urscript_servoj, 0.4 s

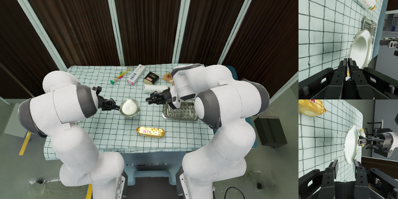R joints 0 7 10 -144 82 120 79, 422 2 169, 0 88 -48, 0 48 88, 30. L joints 9 8 9 -144 -56 112 12, 400 208 135, -2 -80 -60, 6 -60 80, 4. Camera -154 18 1123, 52 -1 -85, -3 -100 -1
servoj([0.0025, 0.1184, 0.1759, -2.5122, 1.4379, 2.1019, 1.3789]) # right
rq_move(165) # right
servoj([0.1579, 0.1321, 0.1564, -2.5081, -0.9776, 1.9631, 0.2022]) # left
rq_move(242) # left

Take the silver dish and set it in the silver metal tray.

rq_move(164) # right
servoj([0.1805, 0.1796, 0.1507, -2.4630, -1.0538, 1.8588, 0.2788]) # left
rq_move(254) # left
